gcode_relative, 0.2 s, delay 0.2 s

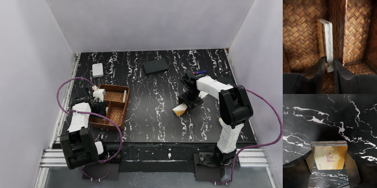R 297 -151 28, -1 -1 -100, -83 -56 1, 54. L 213 316 63, 37 -28 -89, -12 -96 25, 16. Camera -176 64 966, 51 4 -86, 4 -100 -3

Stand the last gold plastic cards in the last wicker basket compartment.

T1 G91 G1 X0.0 Y0.0 Z0.0 A0.0 B0.0 C0.0 S40.4
T2 G91 G1 X0.2 Y0.2 Z6.5 A0.0 B0.0 C0.0 S15.1
